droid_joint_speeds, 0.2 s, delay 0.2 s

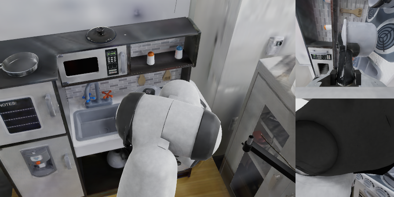R joints -49 25 5 -131 118 106 -29, 523 -288 134, 97 24 -3, -2 -7 -100, 32. Camera -194 58 991, 65 -32 -69, -42 -91 2

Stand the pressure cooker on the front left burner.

[-0.01, 0.10, -0.01, 0.05, -0.01, -0.05, -0.02, 1.00]
